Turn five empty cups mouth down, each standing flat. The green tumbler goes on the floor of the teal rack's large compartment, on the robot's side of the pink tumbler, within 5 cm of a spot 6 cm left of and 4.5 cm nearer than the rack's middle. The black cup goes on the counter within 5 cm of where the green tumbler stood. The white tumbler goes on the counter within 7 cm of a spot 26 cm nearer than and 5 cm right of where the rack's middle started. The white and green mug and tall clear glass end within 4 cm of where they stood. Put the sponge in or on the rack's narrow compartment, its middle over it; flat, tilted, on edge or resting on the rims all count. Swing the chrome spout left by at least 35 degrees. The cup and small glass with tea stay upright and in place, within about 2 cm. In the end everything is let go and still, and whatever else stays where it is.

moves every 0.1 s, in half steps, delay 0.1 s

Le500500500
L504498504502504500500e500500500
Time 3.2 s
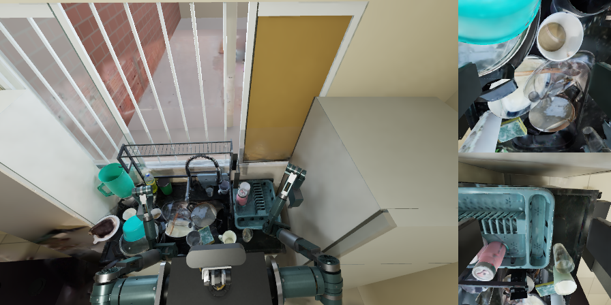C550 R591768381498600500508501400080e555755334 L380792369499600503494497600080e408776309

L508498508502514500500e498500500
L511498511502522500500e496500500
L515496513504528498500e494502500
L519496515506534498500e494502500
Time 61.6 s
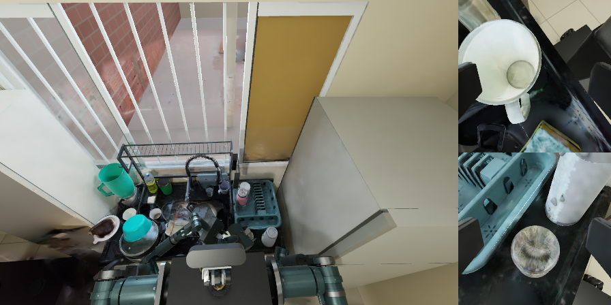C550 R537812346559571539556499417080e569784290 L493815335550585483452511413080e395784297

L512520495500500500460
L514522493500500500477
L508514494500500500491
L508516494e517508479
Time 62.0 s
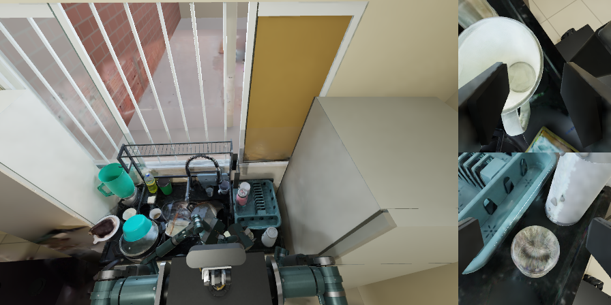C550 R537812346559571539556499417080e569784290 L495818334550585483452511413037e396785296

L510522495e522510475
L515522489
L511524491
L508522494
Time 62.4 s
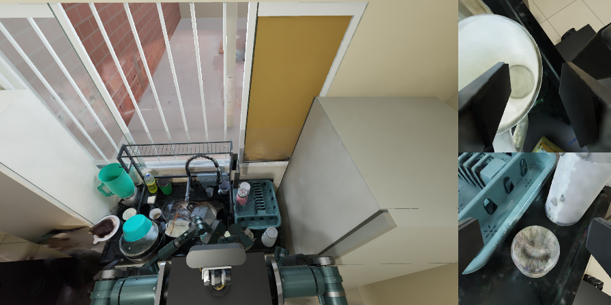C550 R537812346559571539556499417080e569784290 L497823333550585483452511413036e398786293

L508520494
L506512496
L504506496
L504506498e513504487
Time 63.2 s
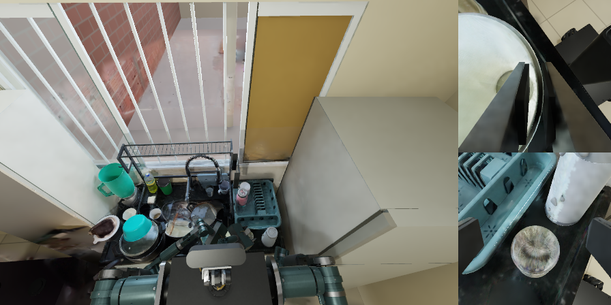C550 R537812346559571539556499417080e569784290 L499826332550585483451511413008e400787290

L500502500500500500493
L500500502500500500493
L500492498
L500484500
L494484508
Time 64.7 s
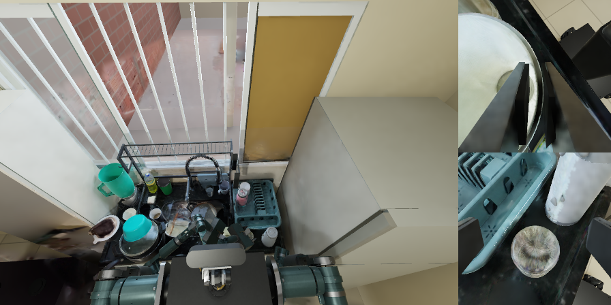C550 R537812346559571539556499417080e569784290 L496821336550585482452510413008e400786294

L496488506477474489493e489504487
L491478511465464484493e483506481
L487468517455456479493e479508477
L480458527449448475493e476508470
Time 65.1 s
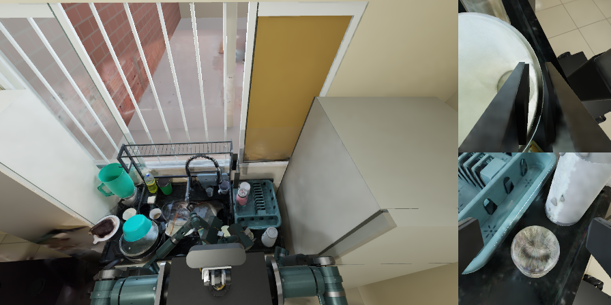C550 R537812346559571539556499417080e569784290 L496817337563574477472494404008e397787291

L472448538444442473493e472510464
L459438550438440470493e472508462
L444428561436440466493e472508460
L430422570436440462493e472506458
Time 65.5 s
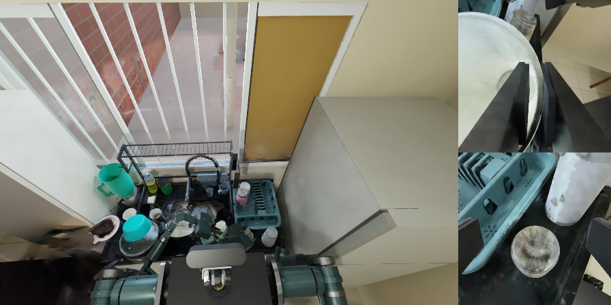C550 R537812346559571539556499417080e569784290 L489803347586547482508452413008e392788283

L413418575436444460493e473504456
L399416574438450458493e474502460
L390416572444454459493e476502459
L382420563450458459493e480500461
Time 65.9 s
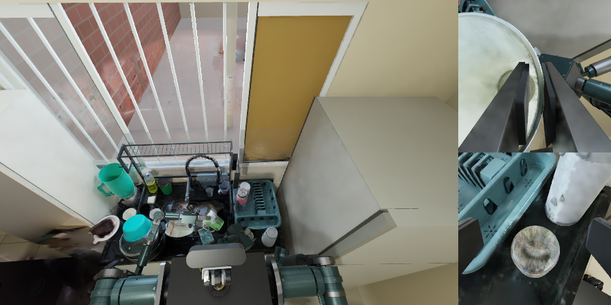C550 R537812346559571539556499417080e569784290 L470784363599514506515414452008e386789275

L385428551458464459493e482500463
L395436540466472464493e486500471
L410448529474480470493e487498479
L431462520481486479493e491498485
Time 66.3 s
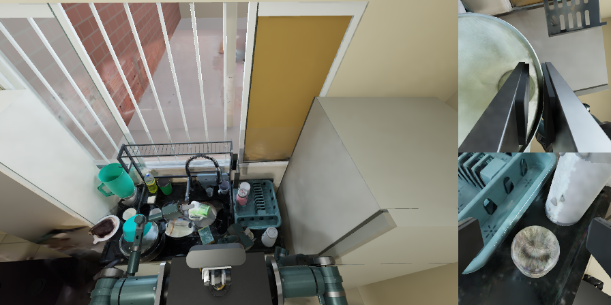C550 R537812346559571539556499417080e569784290 L447769373595491530496402482008e383789268

L459478512489492489493e494500492
L486492505496496496493e498500496
L496498500
hold
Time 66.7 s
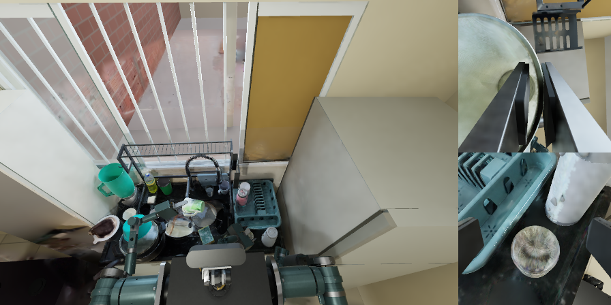C550 R537812346559571539556499417080e569784290 L439765376592486536490401488008e382789266

hold
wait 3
R493498510506498504500e502500500
R478488539521496511500e506500506
R458474572537492520500e509500513
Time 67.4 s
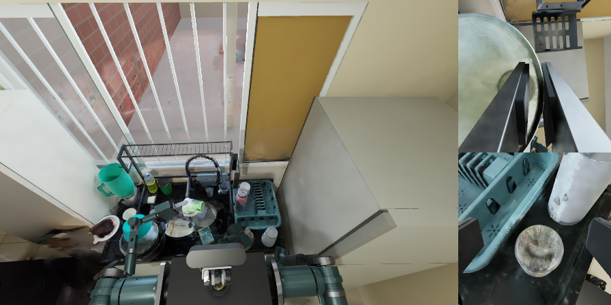C550 R535811348556571542556504417080e570785291 L439765375592486536490401488008e382789265

R440458591546486529500e515500517
R432440594550482533500e519500519
R427426588550480533500e519500519
R430424570544480531500e517498519
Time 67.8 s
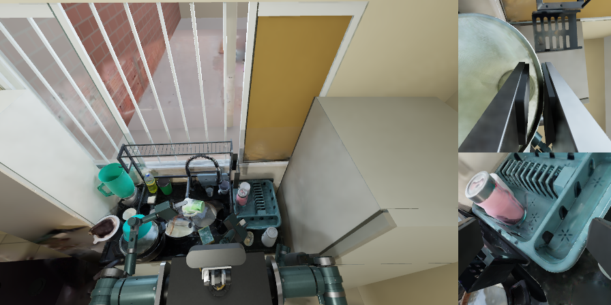C550 R521801368534561571559545433080e573784294 L439765375592486536489401488008e382789265

R443436549533482524500e513498515
R466460526519490513500e508498508
R490484507508496504500e502500504
hold
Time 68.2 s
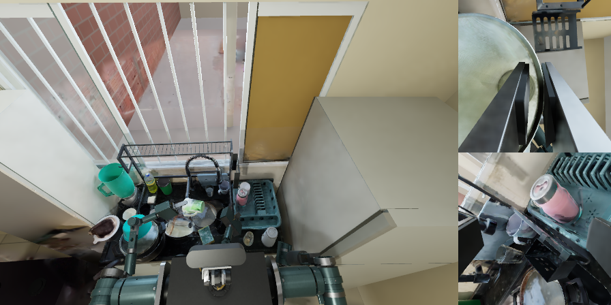C550 R511789377517548586557567452080e575784297 L439765375592486536489401488008e382789265

hold
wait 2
R498500502e496500500
R494496506502500504500e496500496
R487488511506498508500e496502492
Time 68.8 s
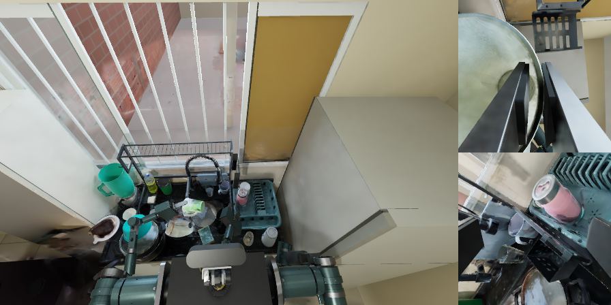C550 R510789378516547587557567453080e575784296 L439765375592486536489401488008e382789265

R481482517509496511500e497502488
R477478521511494513500e497504484
R474472525513492515500e497504482
R472464526515492517500e495504478
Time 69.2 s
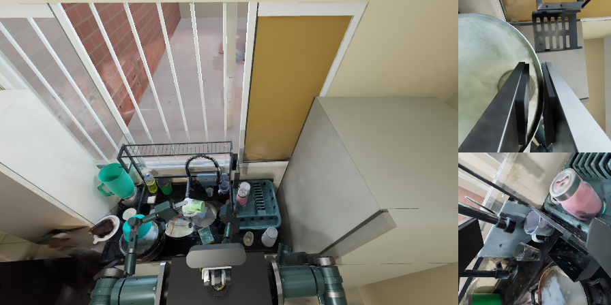C550 R505784382508541591552576461080e575785294 L439765375592486536489401488008e382789265

R470460528517492519500e493504476
R470454528519490521500e494504474
R472450526519488519500e494504470
R472448526521488517500e492504467
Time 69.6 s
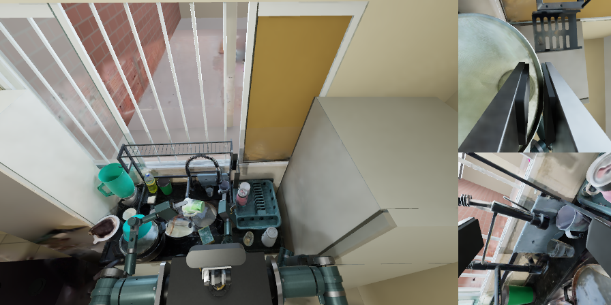C550 R498773388495528596542588476080e574786288 L439765375592486536489401488008e382789265

R473444522521488517500e492504467
R475444519521486517500e494504466
R475444515523484515500e496504464
R475452509521482511500e496502462
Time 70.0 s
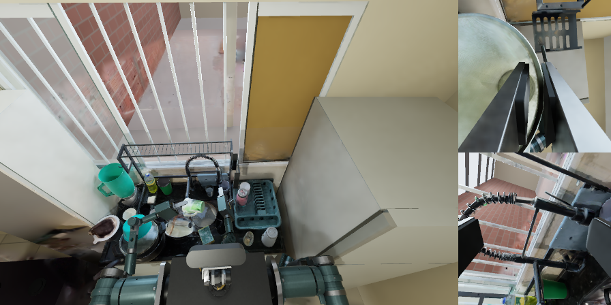C550 R491760393481509598531595497080e572787281 L439765375592486536489401488008e382789265

R476456503522480507500e494502462
R476462499520480505500e494500464
R474472492516480503500e494500464
R473480486516478501500e494498464
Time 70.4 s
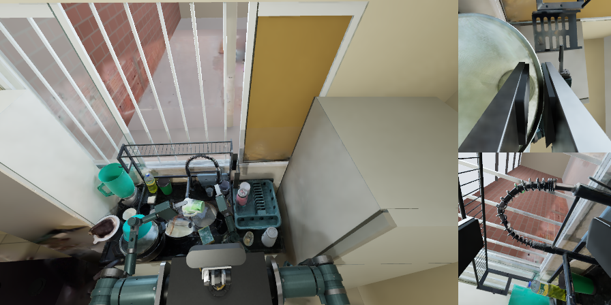C550 R485750392465492593524595518080e571787273 L439765375592486536489401488008e382789265

R473492482514476497500e494498464
R473504478510476495500e494498466
R473512474506476494500e494496468
R474524472505478490500e494496468
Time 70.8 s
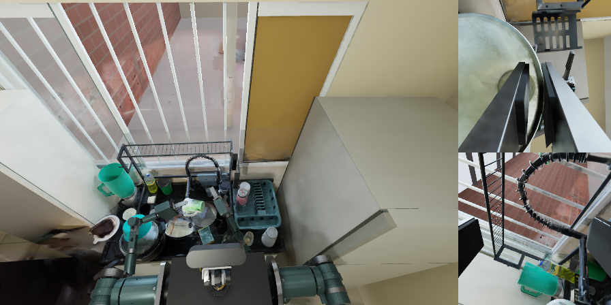C550 R478748387447483583522592532080e570787266 L439765375592486536489401488008e382789265

R476532468503478490500e496496470
R478538469499478490500e494494470
R480542467499480488500e496496474
R484546469497482488500e497496476
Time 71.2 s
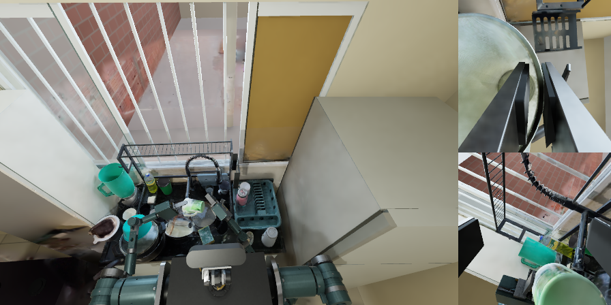C550 R472754380432487572522590538080e569786259 L439765375592486536489401488008e382789265

R488544469497482490500e497496480
R492542473497484490500e497496482
R493540478494488492500e497496484
R495532480494492494500e499496488
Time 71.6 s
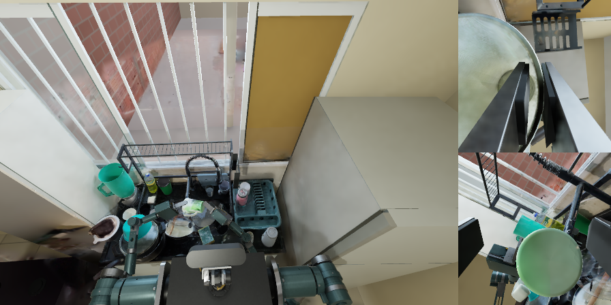C550 R469764373422494563524589539080e569785255 L439765375592486536489401488008e382789265

R497522486496494494500e498498492
R498514492e498498496
R500506498e500500498
hold
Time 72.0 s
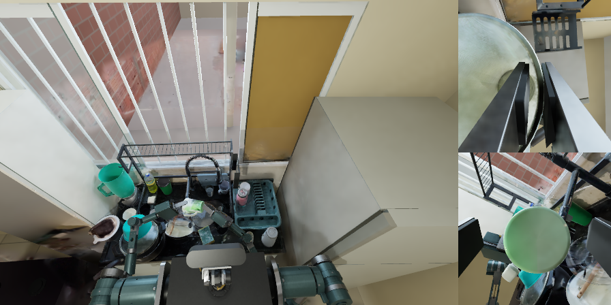C550 R468768371420498560526589538080e568785253 L439765375592486536489401488008e382789265

hold
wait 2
R494502502 L506496496
R486502501 L512492493
R482502501e520510527 L516494495
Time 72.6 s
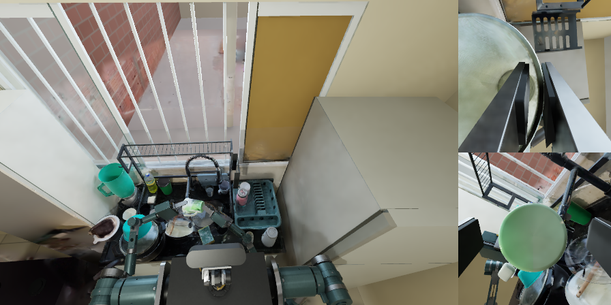C550 R467769371420499560526589537080e569785254 L439764375592486536490401488008e382789265

R482504503e528514536 L518496497
R480506501 L520496495
R478504503 L522496495
R486502503 L514498497
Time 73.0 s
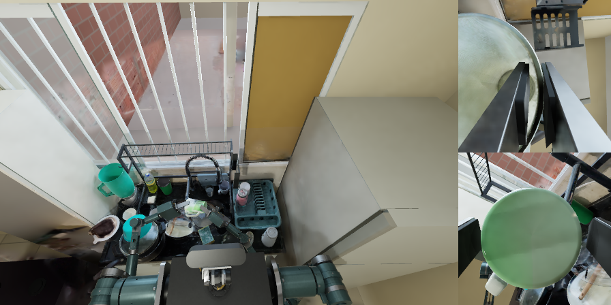C550 R463770371420499560526589537080e571786259 L443764374592486536490401488008e383790264

R494500502e521508523 L506498498
R500500500500498500460e523508521
R500500498502498498460
R500500500500500500460
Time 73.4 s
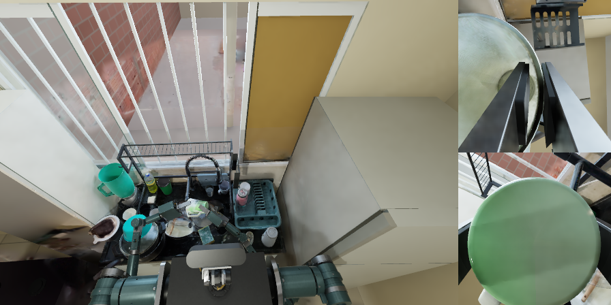C550 R462769372420498559525589537074e573787262 L445763374592486536490401488008e384790264

R500500500500500500460
R500500500500500500460
L500500500500500500528
L500500500500500500528
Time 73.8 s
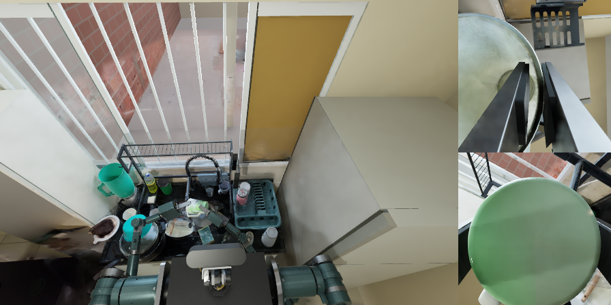C550 R462769372420499559526589538074e572787262 L445763374592486536490401488015e384790264

L500502500500500500512
hold
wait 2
R510498499 L490502501
R518496497 L482504503
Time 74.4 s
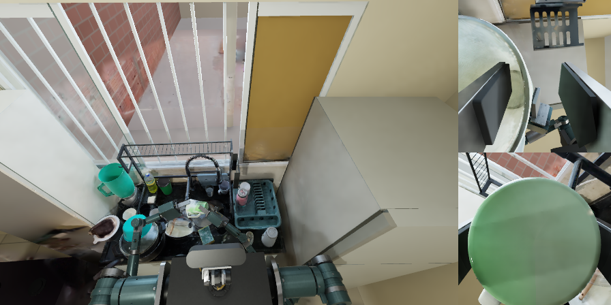C550 R462770371419499559526589538074e573787261 L445763374592486536489401489035e384790264

R518496497 L482504505
R516498499e526506508 L484504503
R514498499e527506510 L484504503
R514498497 L486504503
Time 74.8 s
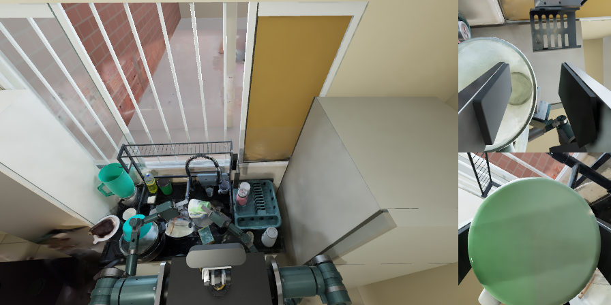C550 R466769371419499559526589537074e576788261 L441763375592485536489401489035e383789265

R510498499 L492502502
R506488500 L494490502
R506476498 L492480502
R508472500e494498496 L492478502
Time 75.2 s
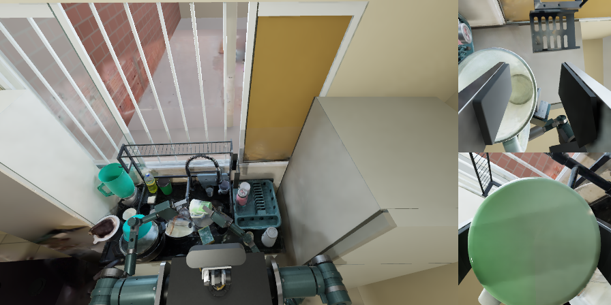C550 R467767370419499559527589538074e577788260 L439762375592485536489401489035e382789265

R508474500e498500500 L492478502
R506484500 L494486500
R502494500 L498496500
hold
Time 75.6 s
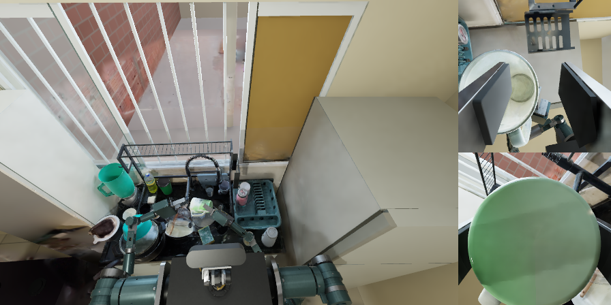C550 R469763370419499559526589537074e576787260 L438759375592485536489401488035e380789266

hold
hold
R502504498504498494490e504502504
R508510496515488481490e513504515
R518518495524480467490e520508529
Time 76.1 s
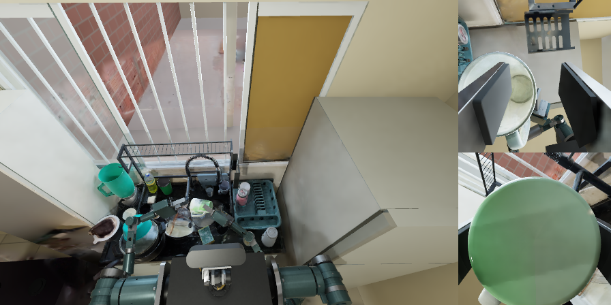C550 R469764369418501557529586541074e576788260 L438759375592485536489401488035e380789266

R528524498526480464490e524508534
R530524498524480465490e522506531
R522516499515488477490e515504523
R510504503506496492490e506502508
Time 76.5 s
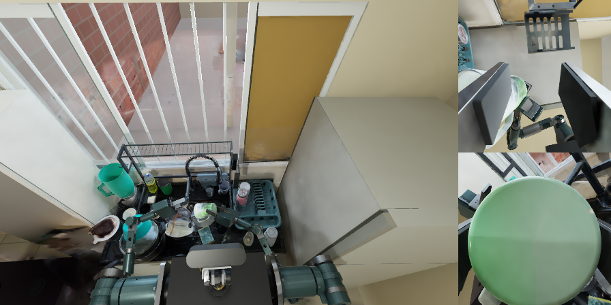C550 R474769368412514545541569560074e580789266 L438759375592485536489401488035e380789266

hold
hold
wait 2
R498508496502498496490e500500500
R495528486509492485490e500500502
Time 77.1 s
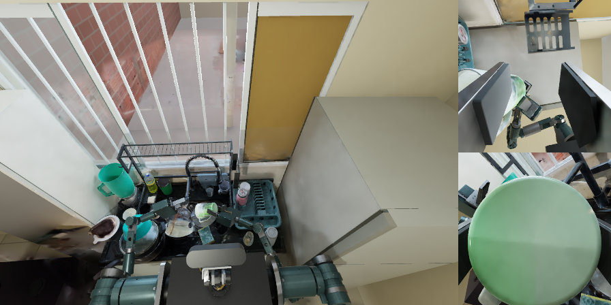C550 R475770368411515544542566562074e581789267 L438759375592485536489401488035e380789266

R492554471518482467490e500500506
R496578460523474455490e499500510
R507596452525466447490e501500510
R523610449528462442490e501500512
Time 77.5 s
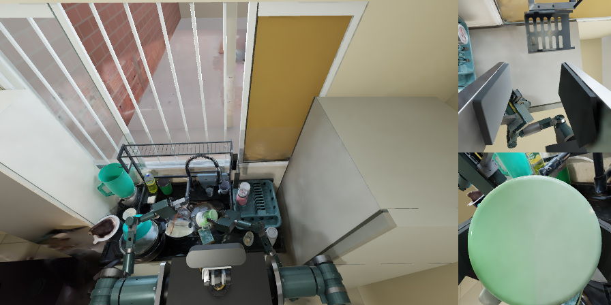C550 R474784360412535532545544578074e581789269 L438759375592485536489401488035e380789266

R541614450526460439490e501500512
R559612451522456439490e499500514
R571600456515458443490e499500514
R574584462511464451490e501500512
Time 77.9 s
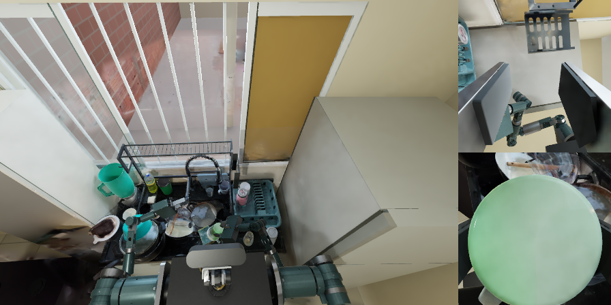C550 R485810349429569514529510595074e581789271 L438759375592485536489401488035e380789266

R570564470506468460490e501500510
R557544477502476470490e499500510
R533522488501486482490e500500506
R510508497500494494490e500500502
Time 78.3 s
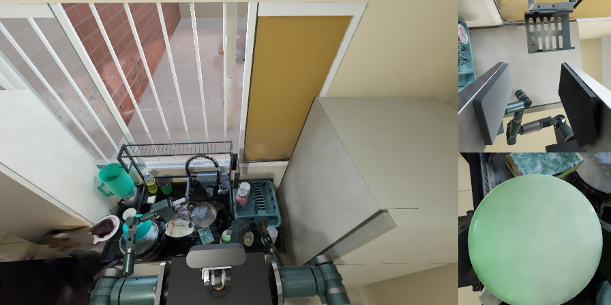C550 R499822343449586504509500600074e581789273 L438759375592485536489401488035e380789266

hold
hold
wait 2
R500512500
R500524498
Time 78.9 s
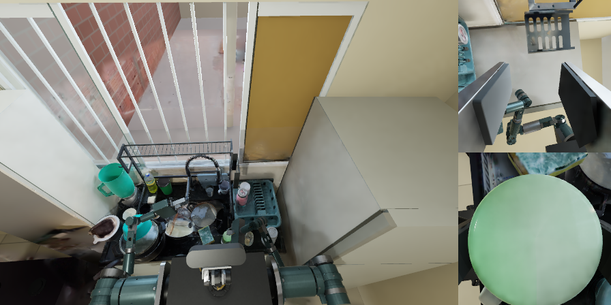C550 R500823343450587504507500600074e581789274 L438759375592485536489401488035e380789266

R502520498
R502514498
R500512500
R500508500e516502505
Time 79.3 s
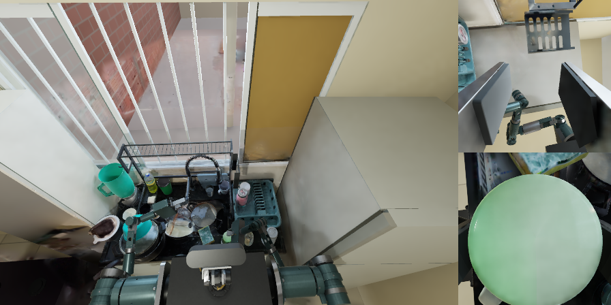C550 R500827343450587504507500600074e582790273 L438759375592485536489401488035e380789266

Re518502507
R502502500500500500514
R500502500500500500508
hold
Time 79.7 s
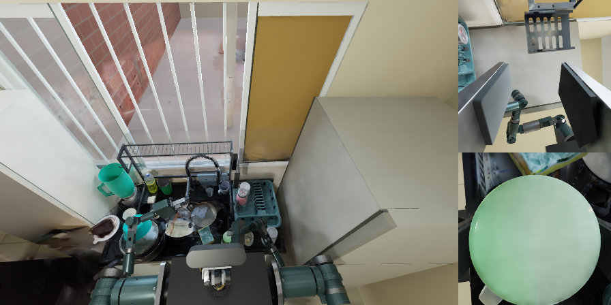C550 R500827343450586504507500600080e584790274 L438759375592485536489401488035e380789266

hold
hold
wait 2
R500488500
R500476500
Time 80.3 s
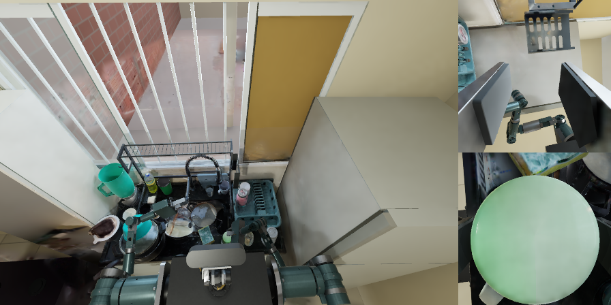C550 R500827343450586504507500600082e584790274 L438759375592485536489401488035e380789266

R500472500
R500472500
R500482502
R500482502e511500517
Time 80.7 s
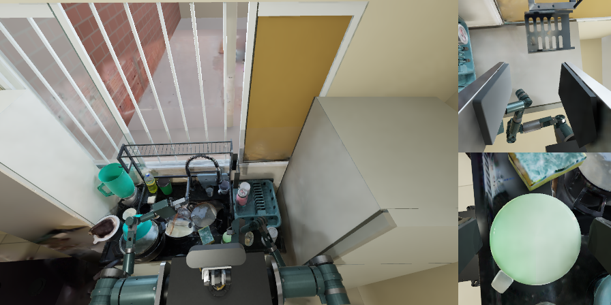C550 R500822343450586504507500600082e583790275 L438759375592485536489401488035e380789266

R500476500e513500519
R500474502
R500472502
R500482500
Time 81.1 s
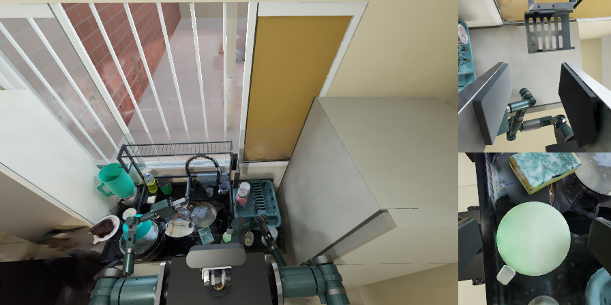C550 R500817343450586504507500600082e584789279 L438759375592485536489401488035e380789266

R500494500
Re510500507
Re510500507
hold
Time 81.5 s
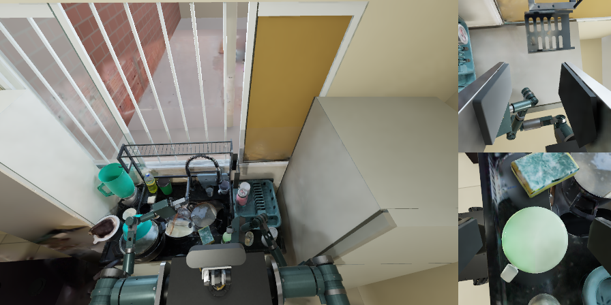C550 R500815343450586504507500600082e584789280 L438759375592485536489401488035e380789266

hold
hold
R494500500502498500500e500500504
R482500499506490500500e495498512
R466500496510478499500e489496521
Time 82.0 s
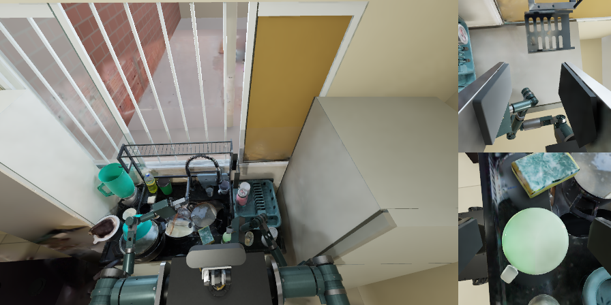C550 R499815343449586504505499600082e584789281 L438759375592485536489401488035e380789266

R450500495514468499500e482494533
R436500492518458499500e477490543
R429502488522450495500e473486550
R425504483526444494500e471482556
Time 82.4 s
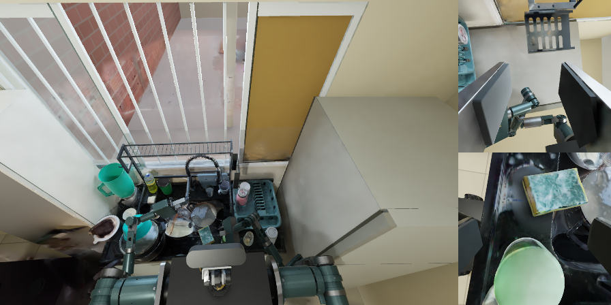C550 R487815341450587500477487597082e580788288 L438759375592485536489401488035e380789266

R425508481528438494500e468480560
R429514480533434490500e468474562
R435520482535430488500e466470564
R445524485537428486500e466466564
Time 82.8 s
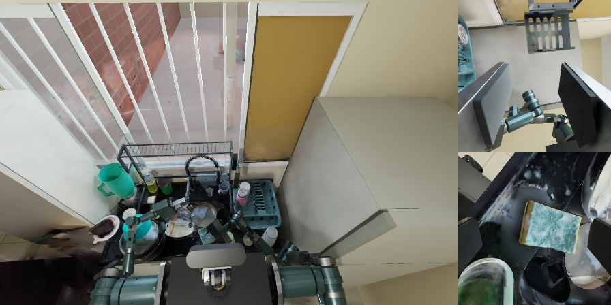C550 R472818337457590497434470569082e574783300 L438759375592485536489401488035e380789266

R456530493537430482500e468464562
R470536502539432478500e466460560
R481538511539436478500e471458556
R491536521535438476500e473458550
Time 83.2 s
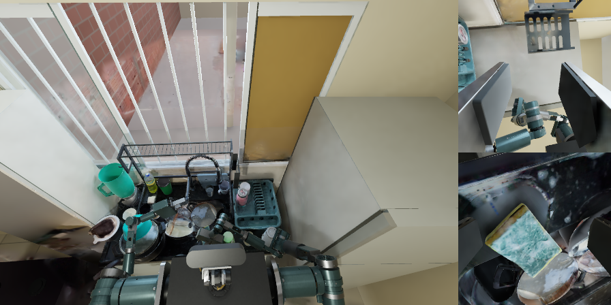C550 R463826336470595504406469515082e567775313 L438759375592485536489401488035e380789266

R500534532534444476500e473458544
R506530538531452478500e480462539
R512524541527460478500e480466533
R512518539521468481500e482470525
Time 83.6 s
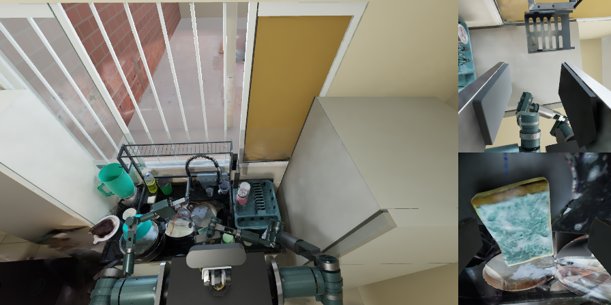C550 R464833343482597518405488470082e562767322 L438759375592485536489401488035e380789266

R508512531515476485500e489478519
R507506518509488490500e493486512
R502500508e500496504
hold
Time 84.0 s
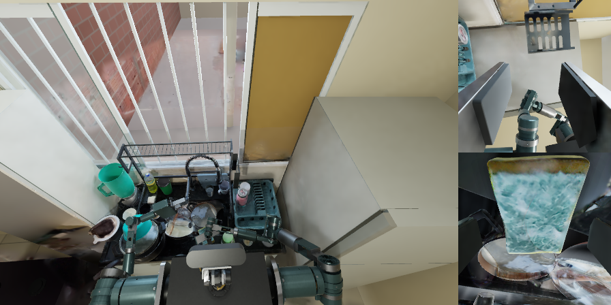C550 R465835348488596525411501455082e559763326 L438759375592485536489401488035e380789266

hold
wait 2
R498512502
R496524504
R496528504
